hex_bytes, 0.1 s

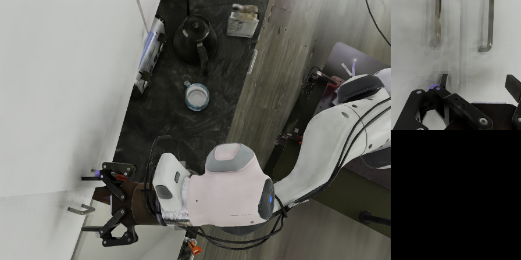R -202 785 -46, -95 31 -1, 2 2 -100, 87. Camera 1462, 1 99 12, 100 -1 0

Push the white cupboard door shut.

7FC7FC80C800800800002
